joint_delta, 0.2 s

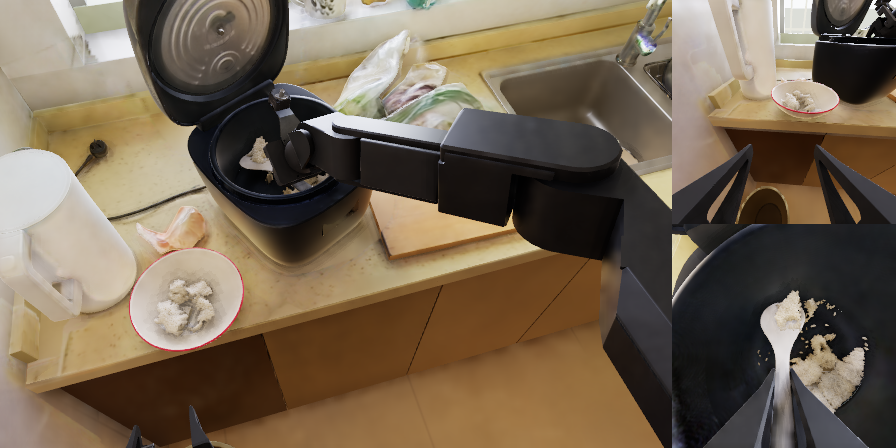R joints -77 8 95 -55 -103 -25 37, 647 16 148, 46 33 -82, 31 -93 -20, 16. L joints -28 1 10 119 4 -5 -15, 307 253 89, 97 7 -24, 7 -100 0, 70. Camera 113 71 773, 54 -15 -83, -27 -96 0

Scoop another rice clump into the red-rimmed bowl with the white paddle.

R491508495495498500503484 L500500500500500500500501
